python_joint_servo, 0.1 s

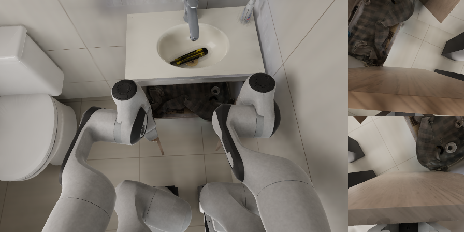R joints -8 -39 -3 -165 -9 126 -23, 305 -211 372, 0 -9 -100, 89 -46 4, 0. L joints -22 -45 31 -165 22 124 100, 313 170 375, 4 -6 -100, -91 -40 -1, 0. Camera 29 56 1199, 33 0 -94, -5 -100 -2
right.servo_j([-0.137, -0.685, -0.058, -2.883, -0.149, 2.204, -0.395])
right.gripper.move(0.000)
left.servo_j([-0.384, -0.788, 0.541, -2.874, 0.385, 2.163, 1.750])
left.gripper.move(0.000)

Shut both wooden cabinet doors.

right.servo_j([-0.107, -0.643, -0.047, -2.848, -0.040, 2.207, -0.282])
left.servo_j([-0.408, -0.762, 0.509, -2.883, 0.330, 2.217, 1.576])
